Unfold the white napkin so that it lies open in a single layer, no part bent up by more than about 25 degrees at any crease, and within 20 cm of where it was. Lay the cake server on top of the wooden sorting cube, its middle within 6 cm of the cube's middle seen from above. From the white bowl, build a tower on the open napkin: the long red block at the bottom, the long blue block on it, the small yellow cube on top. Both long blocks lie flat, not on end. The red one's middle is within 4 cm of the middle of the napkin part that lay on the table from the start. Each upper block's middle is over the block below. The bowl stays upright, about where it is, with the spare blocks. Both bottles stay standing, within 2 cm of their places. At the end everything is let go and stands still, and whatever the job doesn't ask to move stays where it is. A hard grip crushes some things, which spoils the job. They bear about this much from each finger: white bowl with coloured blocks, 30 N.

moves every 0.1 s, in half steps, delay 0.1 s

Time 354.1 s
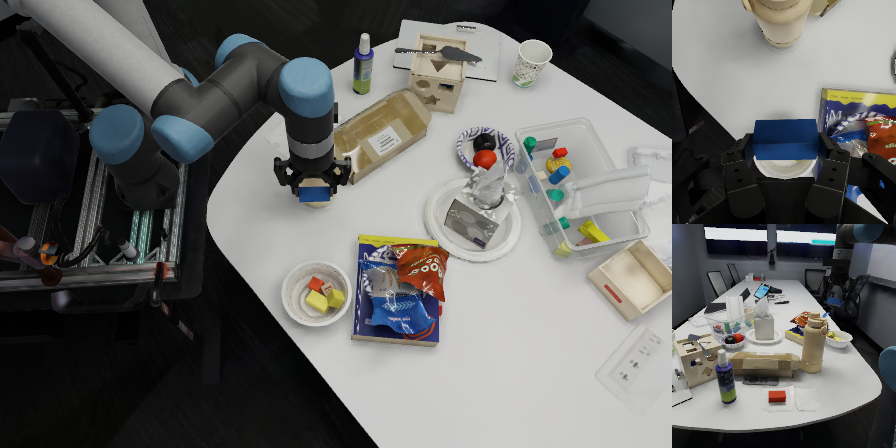C563 R491707378500600500600500502056

R484436733499458499490
R482460740500460500490
R481480741500460500490
R481496744500460500490
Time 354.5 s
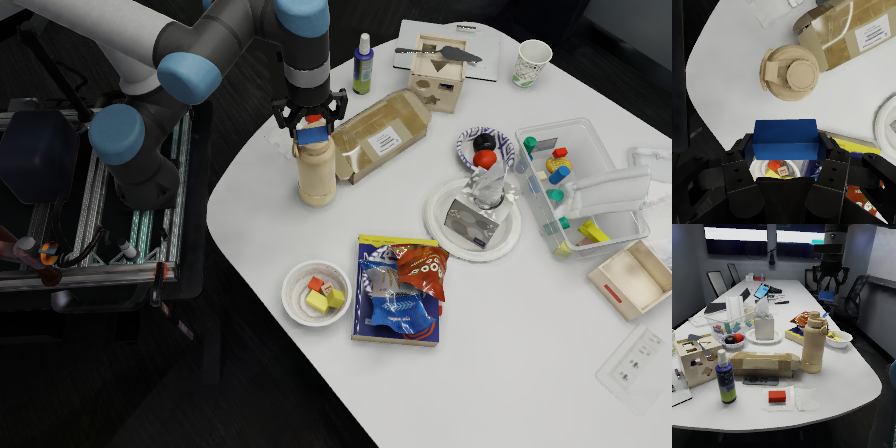C563 R489698406500600500598500519056

R479522743500458500490
R481544738500456500490
R484580724483456491490
R488610710470458481490
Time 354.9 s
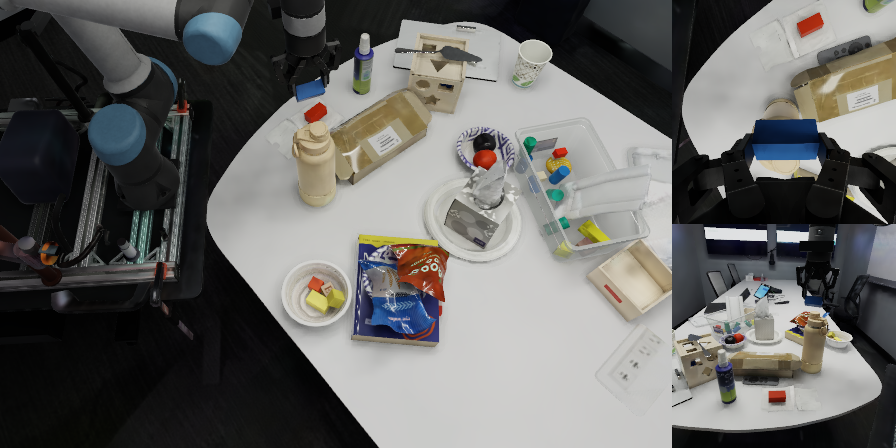C563 R487700435500600500593500536056

R492646685458458471490
R494672667449460465490
R497692646447462462490
R498704632445462460490
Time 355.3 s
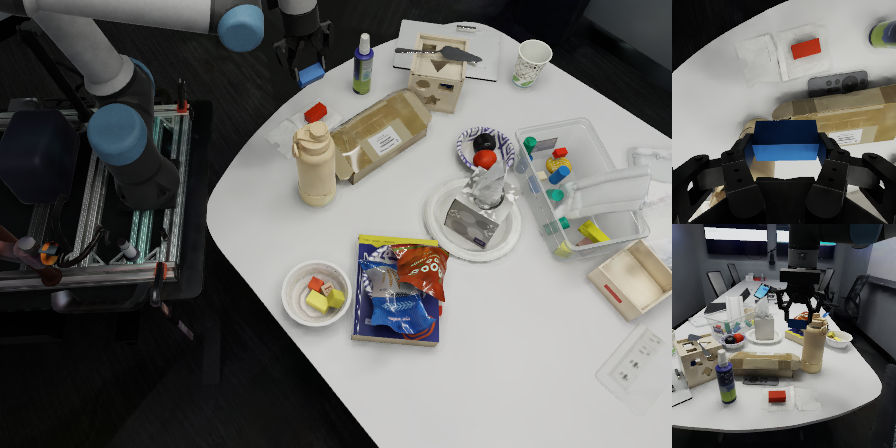C563 R486716458511598485585499552056

R498712617447464462490
R499718609447466462490
R497702583459474470490
R497684562471480477490
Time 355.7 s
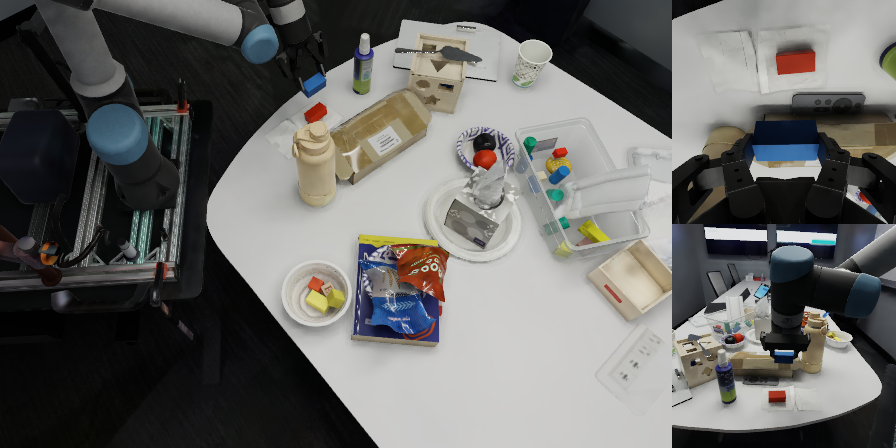C563 R487741473529590467576499565055

R497632538482488486490
R498588521490492492490
R498550510494496497490
R498526504
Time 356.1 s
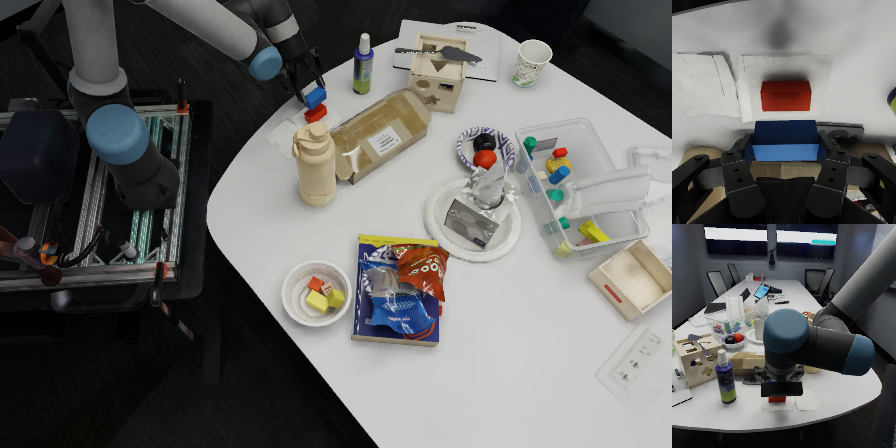C563 R486758479538584461572500569055

R500512503
R500506500
hold
hold
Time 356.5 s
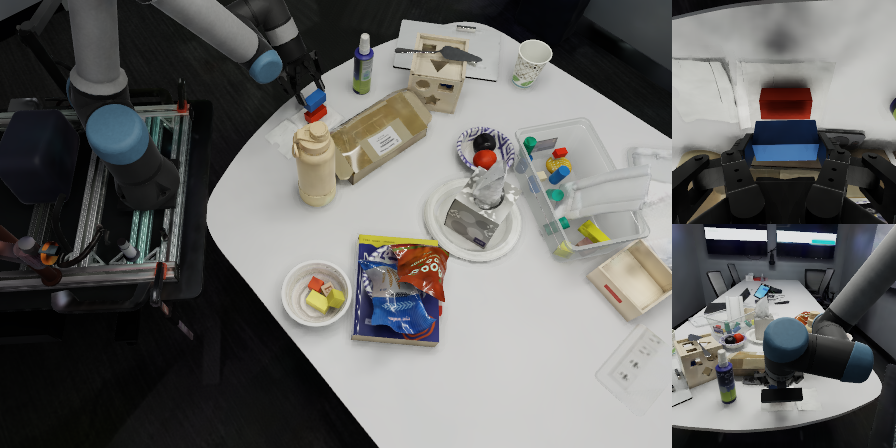C563 R486760479539583460571500570055

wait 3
R501512501496504496490
R501524501493506493490
R501530501492506491490
R501532501493506493490
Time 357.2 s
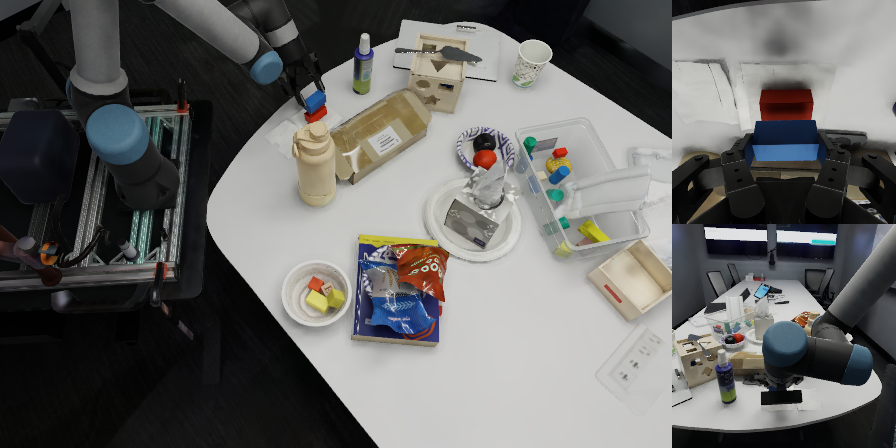C563 R486762479539582459572501569055

R501528501495504494490
R501524501
R501516501
R503510503
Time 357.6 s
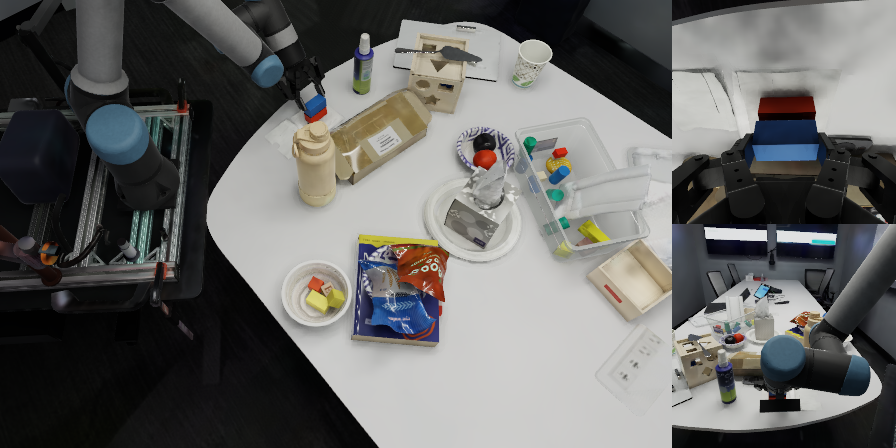C563 R486765479540580456574501568055

R503504503501500499516
R503502503501500499516
R501500501501500499516
R501500501500500500516
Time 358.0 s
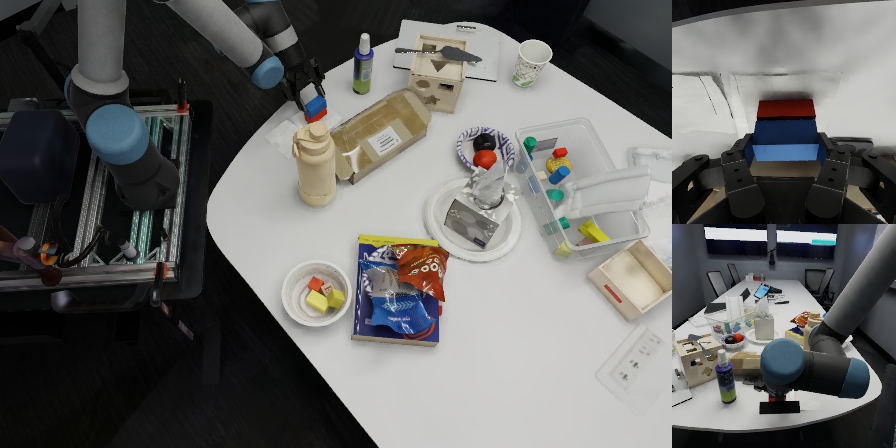C563 R486766479541580456574500568056

R500500500500500500514
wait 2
R492484510
R482466519
R470420524504500504500
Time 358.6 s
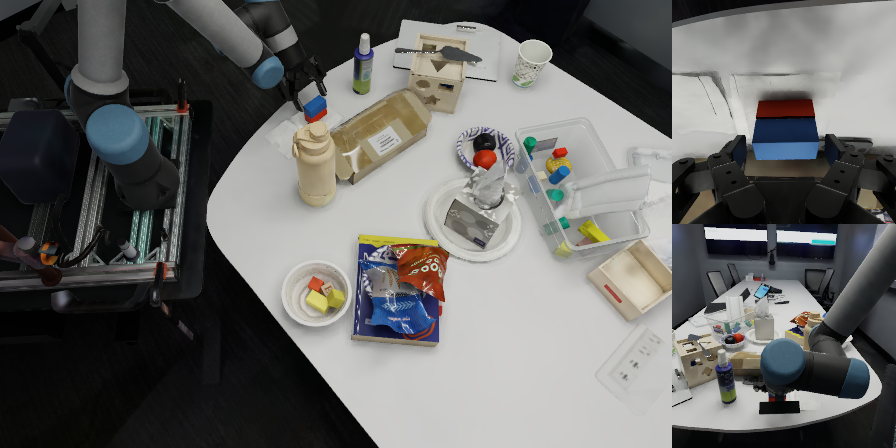C563 R486766479541580456574500568071

R462380526507498507500
R468338497519494521494
R475308469531488531494
R485290438540484542492
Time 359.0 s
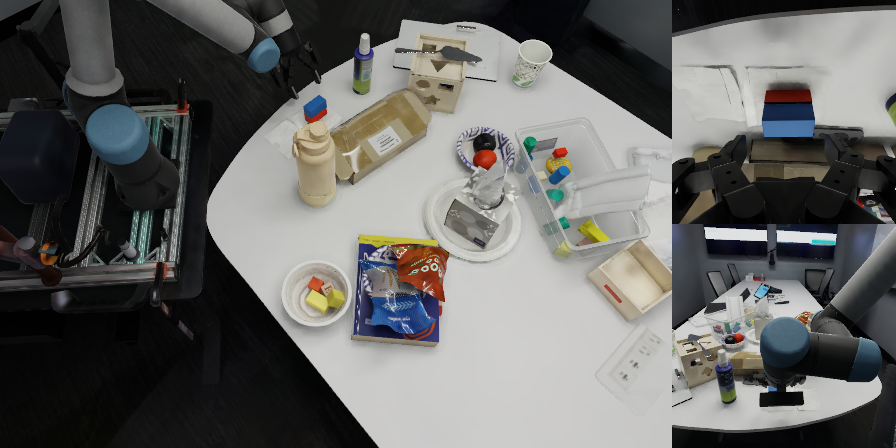C563 R483754481538583458573501568071

R493280415546482548490
R498280394550482552493
R500282381553480552495
R503298357550480549493
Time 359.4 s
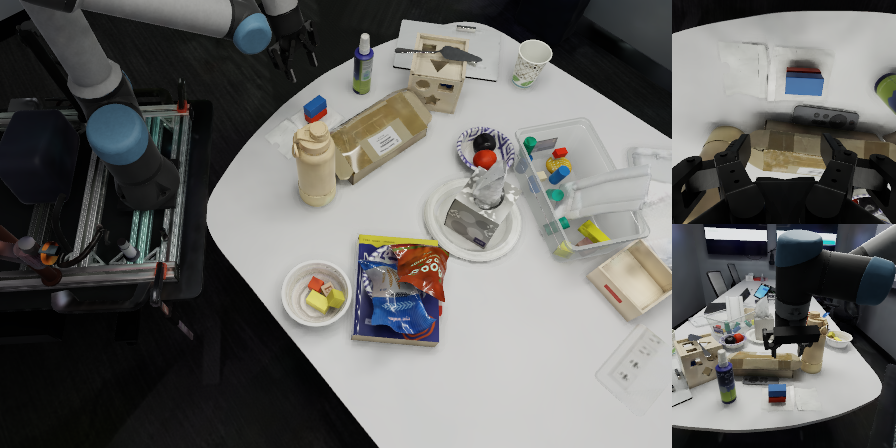C563 R482730472522595476568503573062

R505314336547480546500
R508350309535480533494
R512380290523480522494
R513418273514480512495
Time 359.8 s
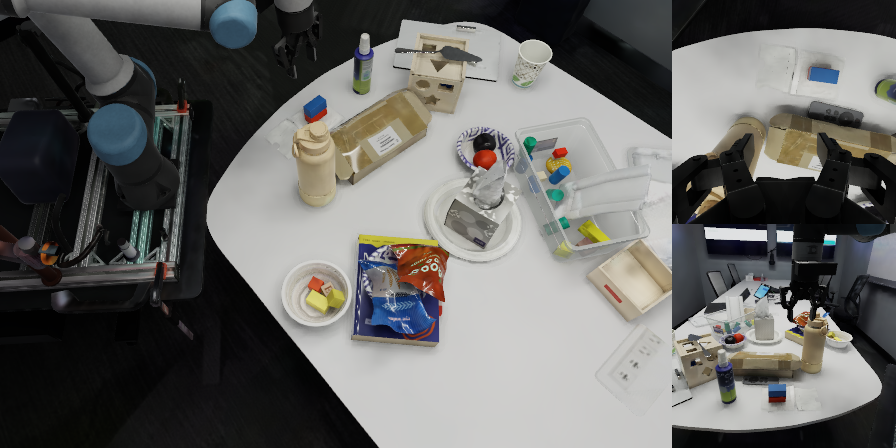C563 R483708454503600495561502579057

R515448263507480505495
R517472256504480502495
R517488253501480499495
R517508253501480499494
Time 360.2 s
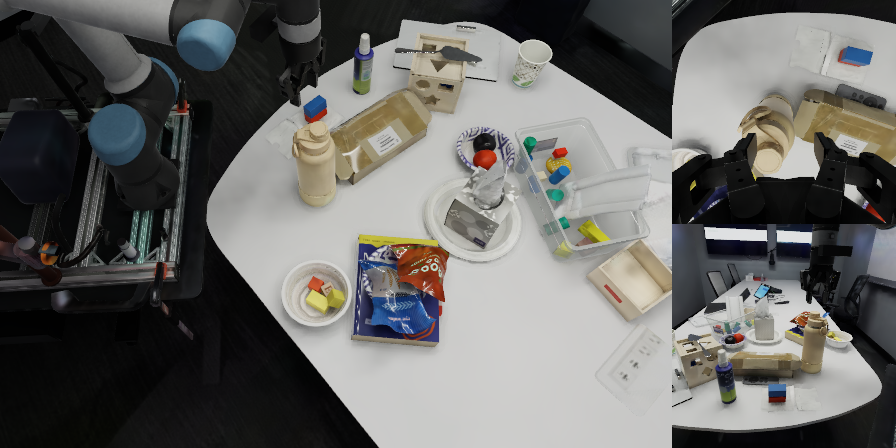C563 R485701426500600500554501584052

R517522253500480500495
R518548257497480494494
R518568260495480488495
R517594269491480481494
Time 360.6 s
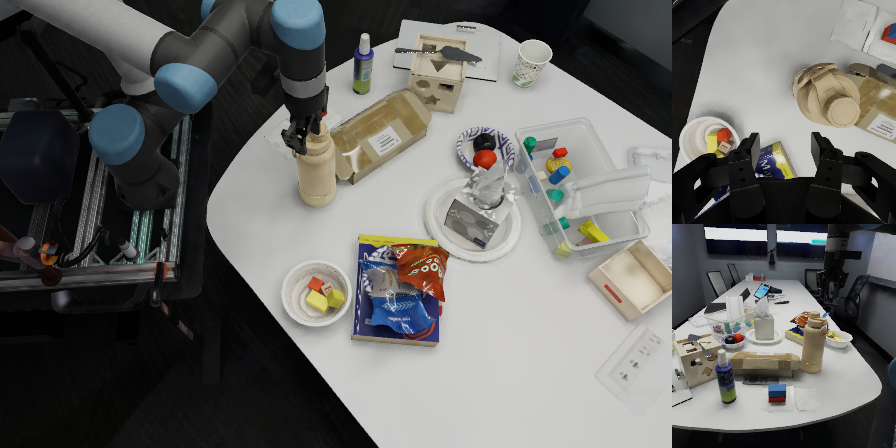C563 R488703397500600500546500589047

R515614278489480475495
R515636290489480473494
R514650301487482471495
R515664314489482473495
